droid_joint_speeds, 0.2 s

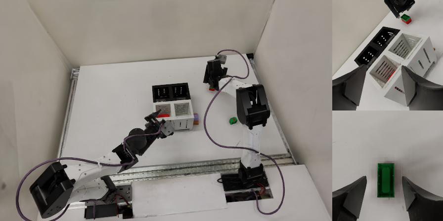R joints 9 123 86 -3 23 18, 557 -277 68, 76 -28 -59, -34 -94 1, 59. L joints -56 64 25 37 -13 30, 253 31 217, 73 -68 -2, -60 -62 -51, 62. Camera -184 49 966, 53 -3 -85, -10 -100 -2

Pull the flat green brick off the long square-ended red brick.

[0.00, 0.04, -0.05, 0.08, 0.00, 0.00, 0.30, 0.00, 0.00, 0.00, 0.00, 0.00, 0.00, 0.27]
